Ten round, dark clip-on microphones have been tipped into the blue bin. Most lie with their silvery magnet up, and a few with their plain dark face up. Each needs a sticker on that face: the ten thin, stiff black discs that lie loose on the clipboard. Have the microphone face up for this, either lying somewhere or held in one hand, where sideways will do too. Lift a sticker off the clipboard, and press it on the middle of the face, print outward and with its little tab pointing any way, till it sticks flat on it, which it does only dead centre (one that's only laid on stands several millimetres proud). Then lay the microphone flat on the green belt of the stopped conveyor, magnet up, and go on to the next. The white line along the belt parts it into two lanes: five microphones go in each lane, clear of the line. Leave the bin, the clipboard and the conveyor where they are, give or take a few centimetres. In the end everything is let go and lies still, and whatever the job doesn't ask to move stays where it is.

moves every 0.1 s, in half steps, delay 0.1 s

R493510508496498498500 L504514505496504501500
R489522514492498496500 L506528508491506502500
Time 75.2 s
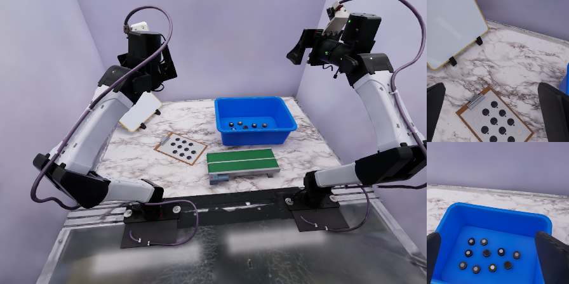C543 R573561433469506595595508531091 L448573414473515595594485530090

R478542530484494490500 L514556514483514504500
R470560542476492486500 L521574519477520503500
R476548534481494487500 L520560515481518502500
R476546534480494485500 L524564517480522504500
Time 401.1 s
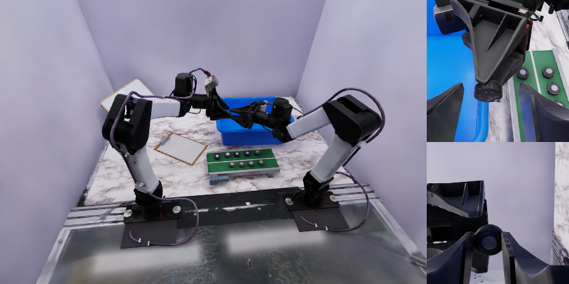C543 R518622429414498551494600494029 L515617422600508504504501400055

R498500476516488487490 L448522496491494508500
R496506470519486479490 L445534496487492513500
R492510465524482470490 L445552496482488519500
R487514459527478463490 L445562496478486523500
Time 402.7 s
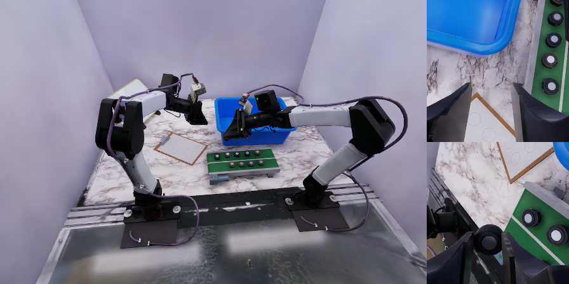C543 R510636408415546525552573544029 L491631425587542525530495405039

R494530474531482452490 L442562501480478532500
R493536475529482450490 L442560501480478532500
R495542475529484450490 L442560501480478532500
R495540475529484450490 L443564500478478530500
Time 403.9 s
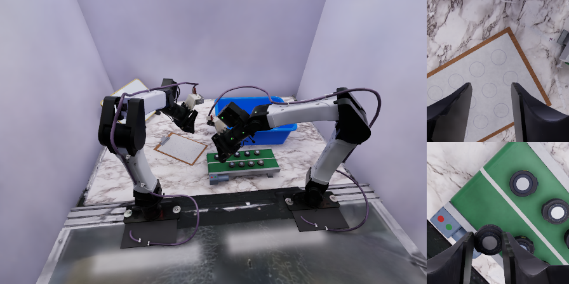C543 R504652391448581526558511581029 L474647429559572537554499416039

R498526504513500487490 L458546490479484519500
R497526505509500492490 L464538488481486515500
R498524507506502495490 L470534488483488514500
R497528505 L472532487483488511500
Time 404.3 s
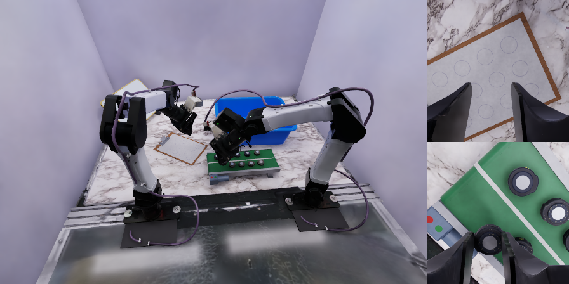C543 R504656391453583529557503582029 L471650430552576538558501419039

R497532503 L473532489483490511500
R497532503 L476532486482490509500
R497530503 L474532487482490509500
R496528501 L473532486482490509500
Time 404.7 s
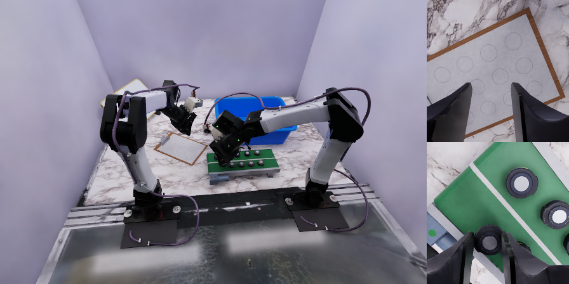C543 R504659391454584530557502582029 L470651430549578539559502420039

R496526501 L475532485482490509500
R496522501 L476530486483490508500
R496516501 L479528484485492507500
R496512501 L480526485485492507500
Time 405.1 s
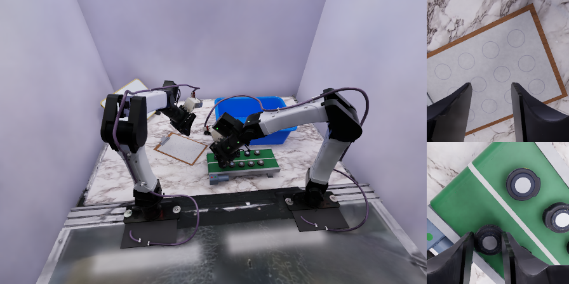C543 R504661391454584530557502582029 L469652431548579539560502420039

R497512500 L482526484485492507500
R498512501 L482526484485492507500
R500512500 L483522485487494506500
R498508501 L488516489490496503500
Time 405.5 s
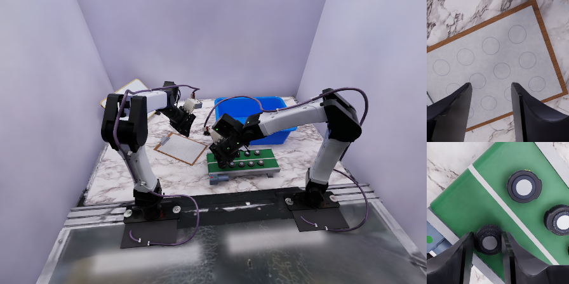C543 R504661391454583531557501582029 L468653430545581537562501422039

L494508492494498502500
L499502496
hold
hold
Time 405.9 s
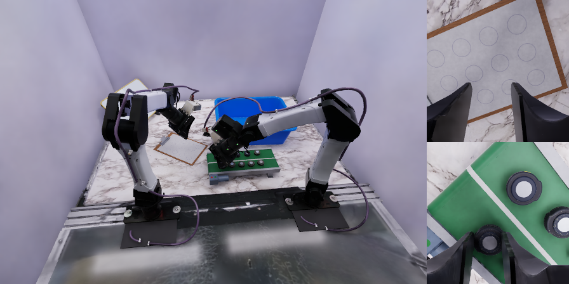C543 R504662391454583531557500582029 L466655429543583535563499423039

L504498502
L503498503
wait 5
R502498499498500501519
R502500499498500501519
R502500499498500501516
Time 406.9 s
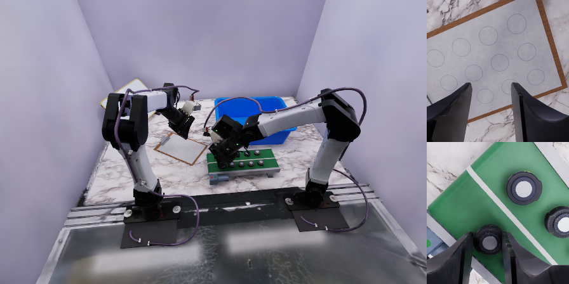C543 R504662391454583531558501582045 L466655428543583535563499423039

hold
hold
hold
hold
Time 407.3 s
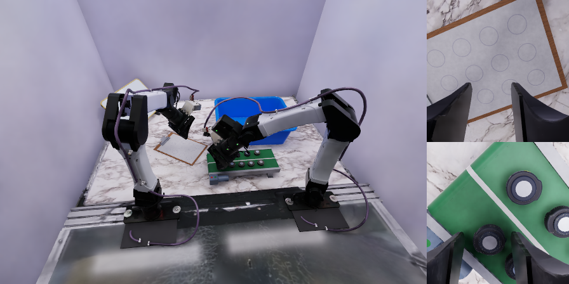C543 R504662391455583531558501582046 L466655429543583535563499423039

R498480501
R498464501
R498428501
R497390503
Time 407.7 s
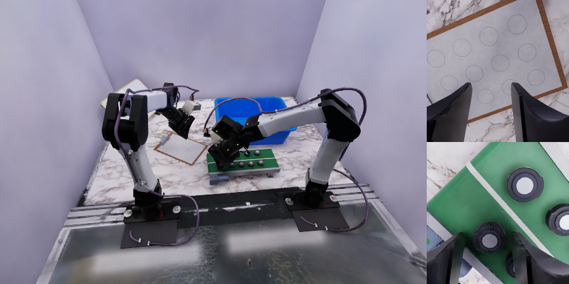C543 R504663391456584530557501582046 L466655429543583535563499423039

R513354513505500509500
R535338518507500512500
R574350525510498512500
R597364537512498511500
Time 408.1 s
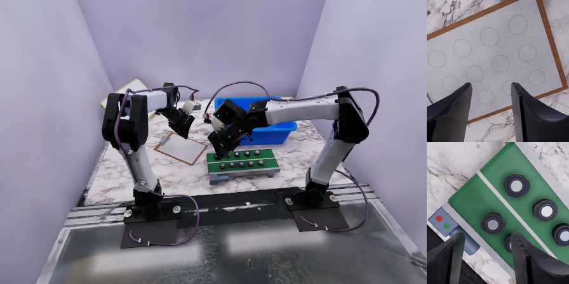C543 R504644393451581532558503581046 L466655429543583535563500423039

R601386539513496510500
R596400536513494510500
R570422523512490508540
R553440514509488505540
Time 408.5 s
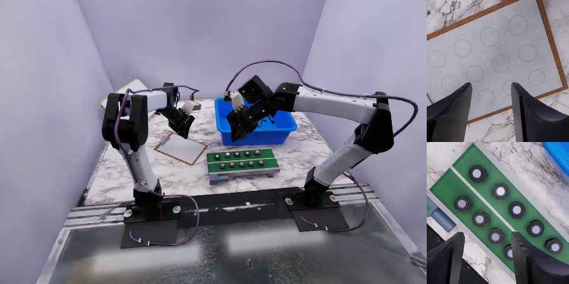C543 R519628400446574539561503579051 L466655429543583535563500423039

R527458504507488502534
R513472500506490501506
R504476499506492501500
R503478500506492501500
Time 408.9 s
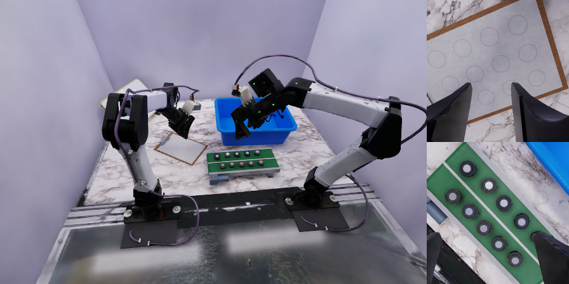C543 R523624401444573539560503580090 L466655429543583535563500423039

R503478500506494501500
R503476500504494502500
R501478502504496502500
R501484502
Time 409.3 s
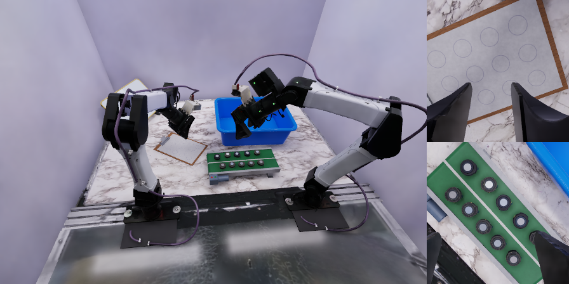C543 R524623401444573538558502581090 L466655429543583535563499423039

R501492502
hold
hold
hold
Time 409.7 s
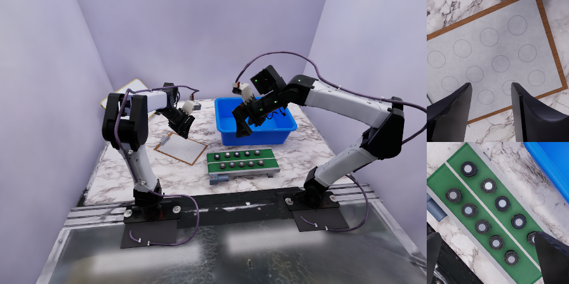C543 R524621401443572539557501582090 L466655429543583535563499423039

hold
hold
hold
hold
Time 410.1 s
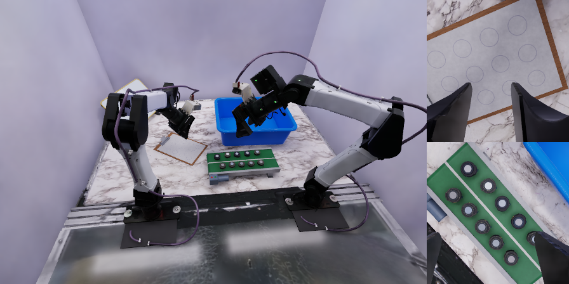C543 R524621401443572539557501582090 L466655429543583535563499423039

hold
hold
hold
hold
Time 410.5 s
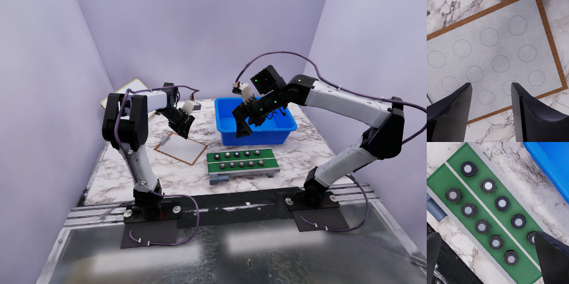C543 R524621401443572539557501582090 L466655429543583535563499423039

hold
hold
hold
hold
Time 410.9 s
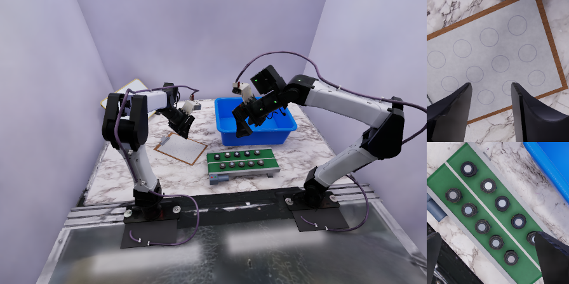C543 R524621401443572539557501582090 L466655429543583535563499423039

done
